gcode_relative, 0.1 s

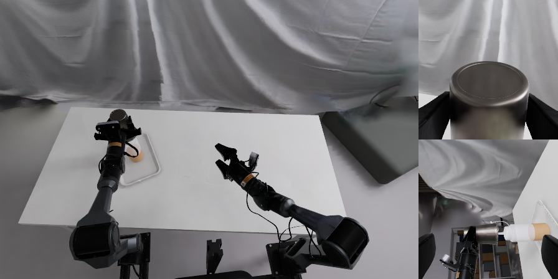R 297 -13 274, 72 69 -9, -7 -5 -100, 98. L 412 375 301, 97 20 -16, 20 -98 0, 68. Camera -126 15 1033, 54 2 -84, 5 -100 1

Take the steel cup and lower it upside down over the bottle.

T1 G91 G1 X0.0 Y0.0 Z0.0 A0.0 B0.0 C0.0 S98.9
T2 G91 G1 X0.0 Y0.0 Z0.0 A0.0 B0.0 C0.0 S26.7
